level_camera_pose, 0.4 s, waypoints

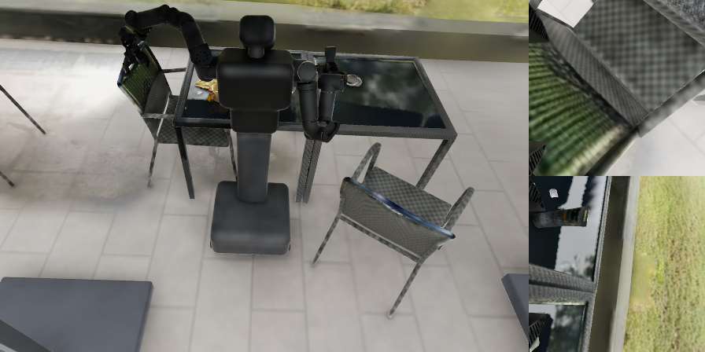R 340 1069 1739, -24 29 93, 97 0 25, 94. L -660 1159 1715, -2 99 15, -74 9 -67, 94. Camera 1299, 3 76 64, 100 -4 0
R585767685476529593597500525094 L335790679498599515426509433094

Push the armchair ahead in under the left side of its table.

L320777693497593536404508473094
